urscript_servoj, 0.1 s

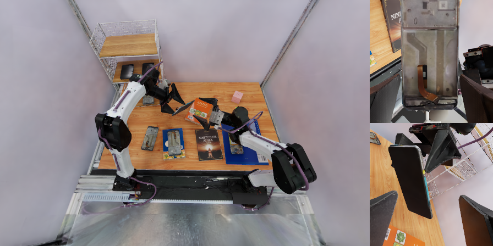R joints 24 80 37 54 -50 -38, 317 -42 283, 26 96 13, 63 -27 73, 84. L joints -16 111 108 -67 47 -36, 345 61 250, 2 -77 -63, 18 -62 76, 76. Camera -114 11 864, 51 2 -86, 2 -100 -1
servoj([0.4205, 1.3922, 0.6478, 0.9381, -0.8767, -0.6594]) # right
rq_move(1) # right
servoj([-0.2809, 1.9411, 1.8933, -1.1753, 0.8232, -0.6300]) # left
rq_move(25) # left

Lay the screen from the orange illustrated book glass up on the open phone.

servoj([0.4211, 1.3891, 0.6460, 0.9305, -0.8781, -0.6611]) # right
rq_move(0) # right
servoj([-0.2532, 1.8957, 1.8842, -1.2302, 1.0354, -0.7072]) # left
rq_move(68) # left
